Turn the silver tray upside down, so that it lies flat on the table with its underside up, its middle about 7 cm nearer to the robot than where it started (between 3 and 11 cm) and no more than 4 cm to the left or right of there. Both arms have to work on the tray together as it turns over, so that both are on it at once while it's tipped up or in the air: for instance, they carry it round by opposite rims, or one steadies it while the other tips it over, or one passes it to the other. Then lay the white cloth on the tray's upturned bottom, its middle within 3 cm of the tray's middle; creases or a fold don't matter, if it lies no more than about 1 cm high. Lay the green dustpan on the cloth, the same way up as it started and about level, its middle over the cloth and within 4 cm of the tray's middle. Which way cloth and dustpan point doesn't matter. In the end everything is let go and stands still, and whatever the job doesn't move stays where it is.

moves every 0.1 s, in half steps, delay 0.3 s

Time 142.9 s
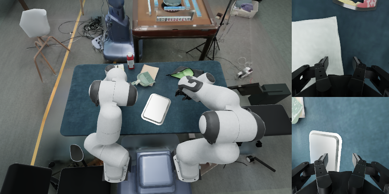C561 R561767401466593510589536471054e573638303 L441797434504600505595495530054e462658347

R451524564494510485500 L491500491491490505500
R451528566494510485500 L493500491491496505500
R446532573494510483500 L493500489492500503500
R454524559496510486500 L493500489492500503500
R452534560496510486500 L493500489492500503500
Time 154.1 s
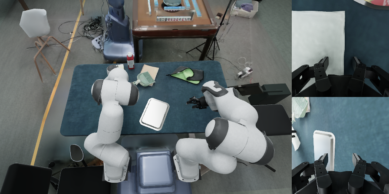C561 R579765383445582517578557475054e577638289 L440801432501600500591499542054e463661349

L500502500500500500460
L506506497498502498464
L505512493498502498479
L501512494498502500490
L500512496498502500491
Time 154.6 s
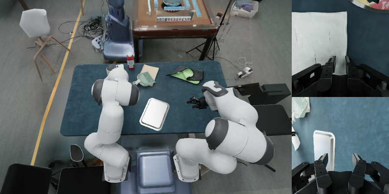C561 R579765383445582517578557475054e577638289 L440800433500600501591499542016e463660349

L500512496498502500491
L500512496498502500491
L500510496
L500510496
L500510496
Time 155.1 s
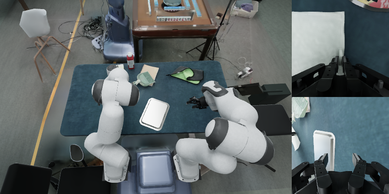C561 R579765383445582517578557475054e577638289 L440800433501600501591499542009e463660349

L500510496
L500490496
L500470496
L500432496
L502396496
L504356496
L509332493
L516326484
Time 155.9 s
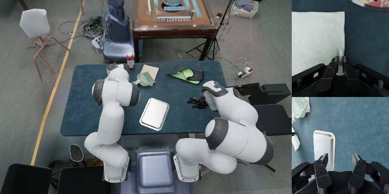C561 R579765383445582517578557475054e577638289 L440798432500600500591500541009e464659347

L521330473
L528348465
L534364460
L522406467
L509442475
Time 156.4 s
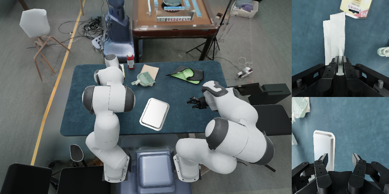C561 R579765383445582517578557475054e577638289 L443773433500600500592500540009e459648334

L494470483
L485486488498496504491
L483488492499496506491
L485484496501496506491
L488482499
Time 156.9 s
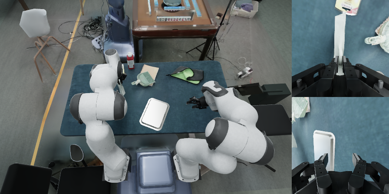C561 R579765383445582517578557475054e577638289 L448760429503600500592497540009e451642323

L494484499
L498488498
L500494498
hold
hold
